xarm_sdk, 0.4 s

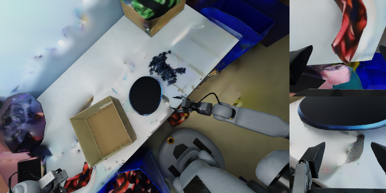R 376 -220 94, 75 42 -52, 48 -87 0, 71. L 504 603 184, -15 28 -95, -99 -5 14, 98. Camera 385 -83 932, 19 -4 -98, -70 -70 -11
right.set_servo_cartesian([375.9, -220.5, 93.9, -179.8, -58.9, 28.8])
right.set_gripper_position(611)
left.set_servo_cartesian([504.1, 602.6, 183.8, 171.5, 16.7, -89.7])
left.set_gripper_position(843)

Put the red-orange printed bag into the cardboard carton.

right.set_servo_cartesian([376.0, -220.5, 93.6, -179.8, -58.8, 28.8])
right.set_gripper_position(607)
left.set_servo_cartesian([496.6, 617.4, 171.2, 169.3, 18.8, -92.4])
left.set_gripper_position(848)
